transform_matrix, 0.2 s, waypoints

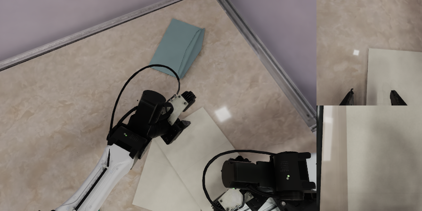R 95 -224 20, 4 14 -99, 98 17 7, 79. L 328 -177 41, 5 -77 -64, -98 -16 12, 44. Camera 147 1 766, 32 -17 -93, -45 -90 1
right matrix: -0.182 0.982 0.044 0.095 0.974 0.174 0.144 -0.224 0.134 0.069 -0.989 0.020; gripper: 0.079
left matrix: 0.188 -0.981 0.047 0.328 -0.619 -0.156 -0.770 -0.177 0.763 0.115 -0.637 0.041; gripper: 0.044

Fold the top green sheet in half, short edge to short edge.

right matrix: -0.178 0.982 0.056 0.098 0.973 0.167 0.158 -0.222 0.146 0.083 -0.986 0.015
left matrix: 0.190 -0.982 0.023 0.323 -0.635 -0.141 -0.760 -0.175 0.749 0.129 -0.650 0.018; gripper: 0.045
